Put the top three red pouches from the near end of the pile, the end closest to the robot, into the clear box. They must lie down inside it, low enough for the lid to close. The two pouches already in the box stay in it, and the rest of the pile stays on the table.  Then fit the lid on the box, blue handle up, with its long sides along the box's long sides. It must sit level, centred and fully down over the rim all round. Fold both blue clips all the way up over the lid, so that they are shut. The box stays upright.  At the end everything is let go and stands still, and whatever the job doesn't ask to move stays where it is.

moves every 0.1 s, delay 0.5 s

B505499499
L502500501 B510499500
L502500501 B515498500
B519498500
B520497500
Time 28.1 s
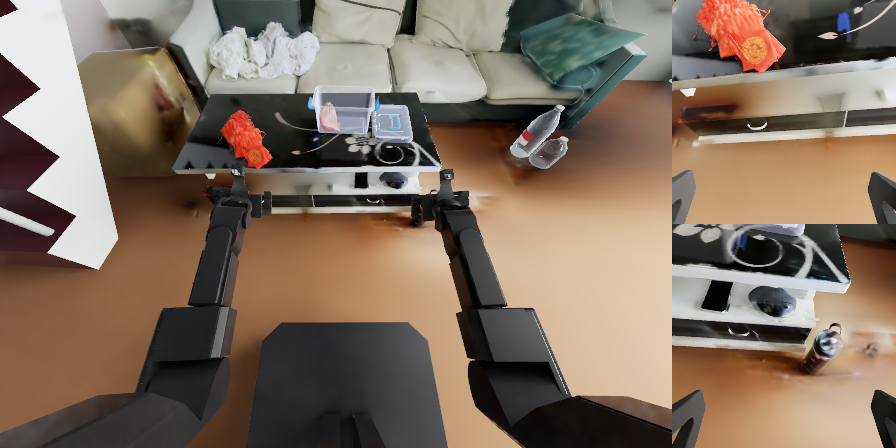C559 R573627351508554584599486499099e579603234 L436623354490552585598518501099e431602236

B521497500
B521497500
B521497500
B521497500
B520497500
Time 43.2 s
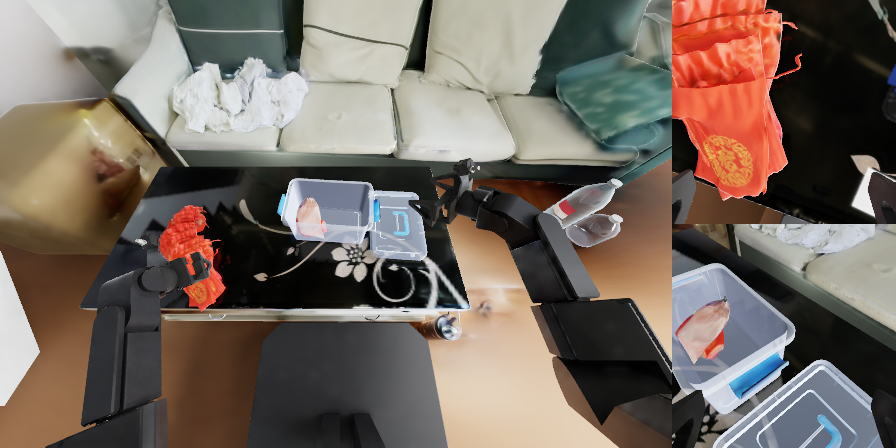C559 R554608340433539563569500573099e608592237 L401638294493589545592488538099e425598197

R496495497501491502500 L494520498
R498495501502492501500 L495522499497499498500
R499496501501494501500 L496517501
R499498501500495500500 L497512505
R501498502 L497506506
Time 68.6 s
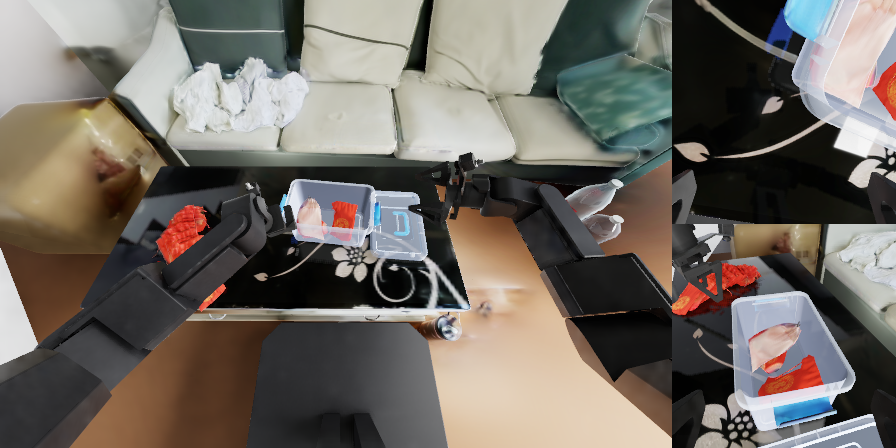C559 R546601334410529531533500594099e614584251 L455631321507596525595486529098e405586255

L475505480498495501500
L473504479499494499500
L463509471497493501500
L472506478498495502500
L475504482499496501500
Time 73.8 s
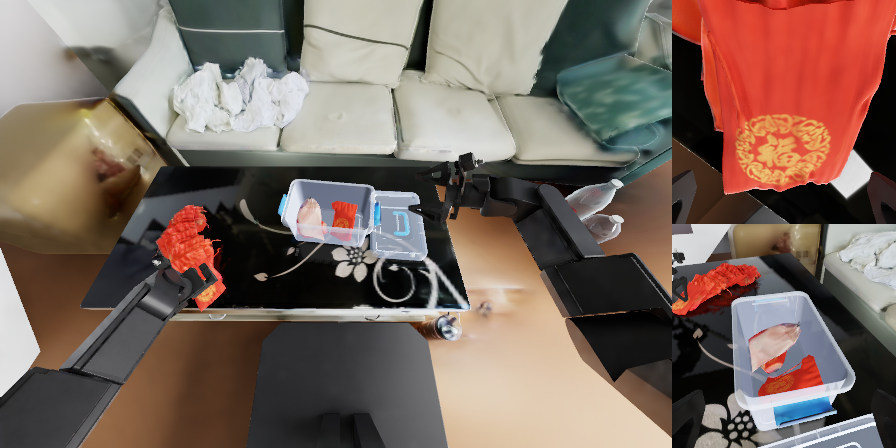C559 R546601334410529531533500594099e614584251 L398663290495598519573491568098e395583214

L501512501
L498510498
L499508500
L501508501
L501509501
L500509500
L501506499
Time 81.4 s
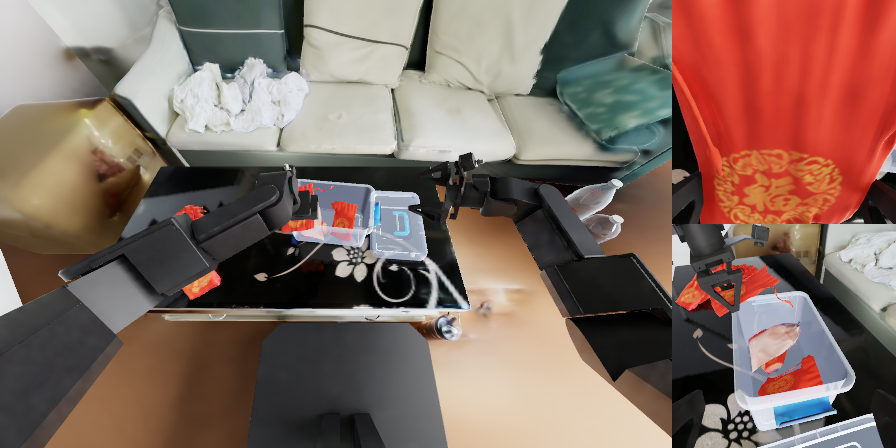C559 R546601334410529531533500594099e614584251 L476627333509598518600490502085e414576280

L512503510500504502500
L514502510499503501500
L517502506499503500500
L512502506499502500500
L509502505
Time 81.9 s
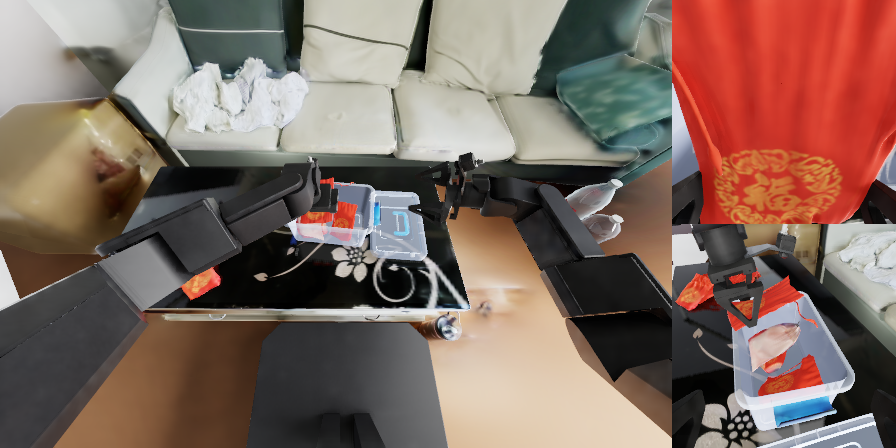C559 R546601334410529531533500594099e614584251 L487629338511598516599491491085e422574288

L508502504499501500500
L509501503499502500500e507492509
L509501503e507492510
L507500507501502501500
L506501503
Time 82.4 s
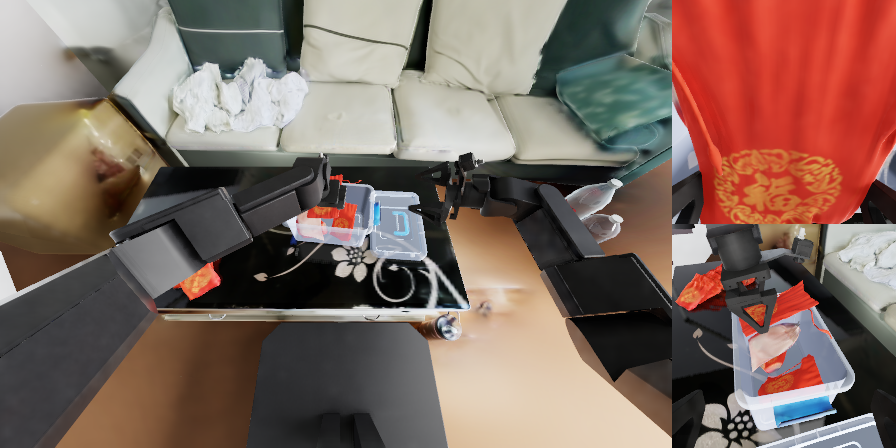C559 R546601334410529531533500594099e614584251 L492629342510598516599492487085e427572292

L504502499
L503502499
L503502499
L503502499
L502501499
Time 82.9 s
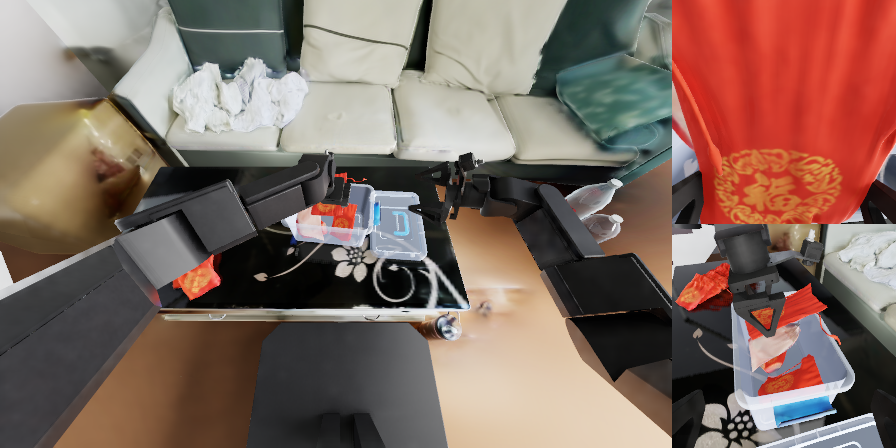C559 R546601334410529531533500594099e614584251 L495629344511598516598492484085e429570295

hold
hold
hold
L500515501
L499530501501500501500
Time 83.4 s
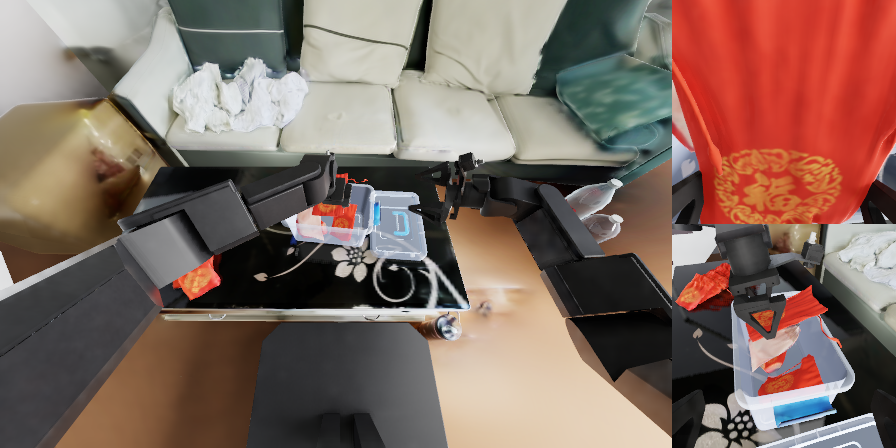C559 R546601334410529531533500594099e614584251 L495629344511598515598491484085e430570295

L497539499
L496546492
L496546492
L496541494
L496528494
L496523494
L497522495
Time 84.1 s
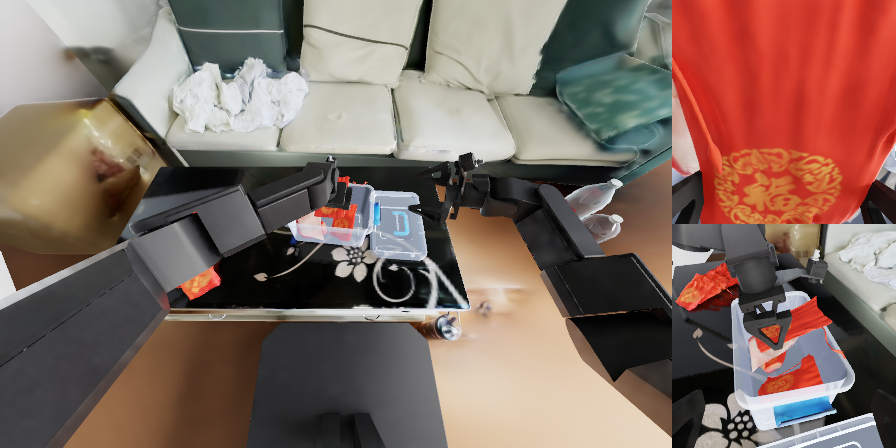C559 R546601334410529531533500594099e614584251 L496640346511598518598493482085e433573294

L497525493
L496524491
L495522490497499501500
L496518492
L499513494e504509492
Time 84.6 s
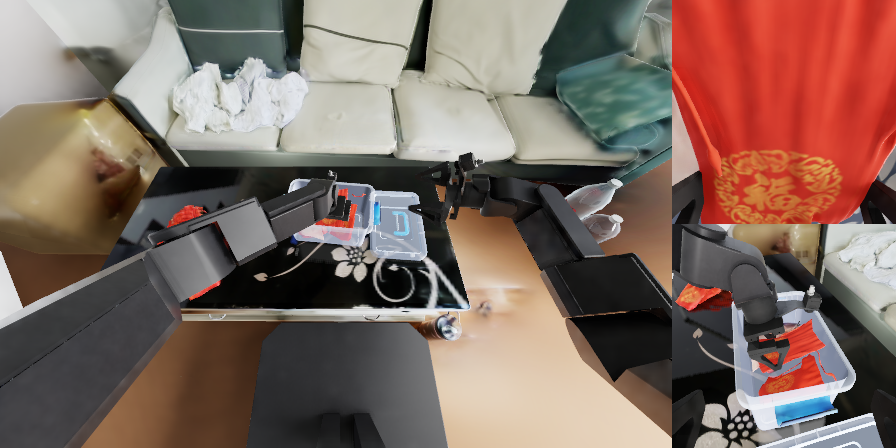C559 R546601334410529531533500594099e614584251 L496651347510598519598493482085e437577291

L500513494e504509492
L499514493
L497513493
L497509495499499500515
L499507495499499500515
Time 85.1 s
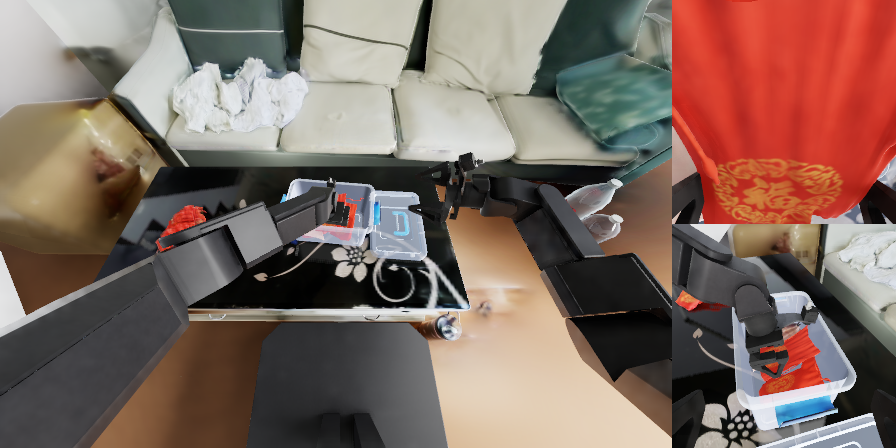C559 R546601334410529531533500594099e614584251 L495658346510598517598493482085e440579290

L500505494499499500510
L500505494
L499505494
L499505494
L499505494
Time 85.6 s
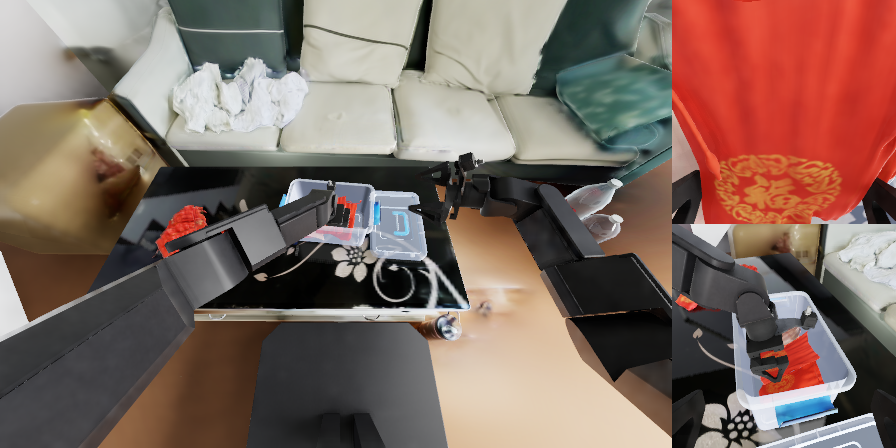C559 R546601334410529531533500594099e614584251 L495660346510598517598493483097e441580289

L500504495
L500502497
hold
hold
hold
